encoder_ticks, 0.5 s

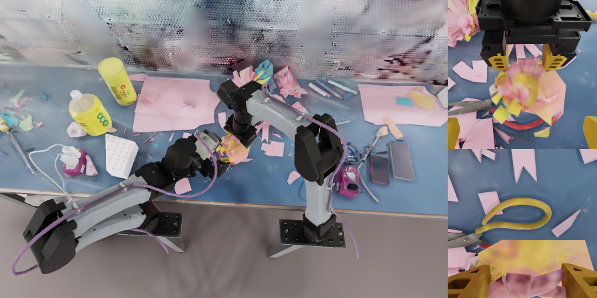R joints 41 115 96 -70 -1 82, 293 -13 95, 1 3 -100, -65 -76 -3, 49. L joints -45 48 20 0 -2 -1, 218 64 143, 66 -59 -46, -67 -74 0, 93. Camera -158 22 876, 46 2 -89, 6 -100 1
2512,3361,3145,1256,2038,2976,49,1536,2593,2281,2046,2020,2033,93

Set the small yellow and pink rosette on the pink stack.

2518,3367,3171,1215,2044,3008,45,1510,2642,2246,2137,2010,2027,93
